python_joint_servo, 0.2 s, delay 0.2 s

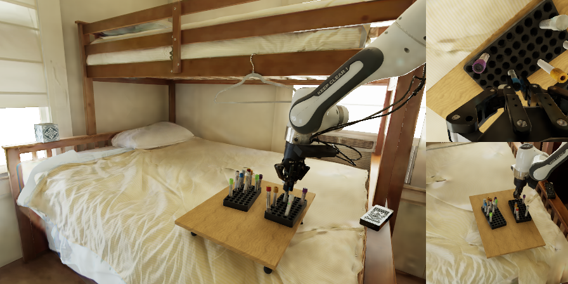R joints -25 9 10 -127 1 141 12, 545 -134 289, 7 3 -100, 46 88 6, 16. Camera 194 599 617, 69 -69 -22, -70 -71 3
arm.servo_j([-0.434, 0.161, 0.177, -2.221, 0.023, 2.459, 0.208])
arm.gripper.move(0.016)

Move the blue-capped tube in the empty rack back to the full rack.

arm.servo_j([-0.435, 0.088, 0.183, -2.221, 0.038, 2.389, 0.210])
arm.gripper.move(0.000)
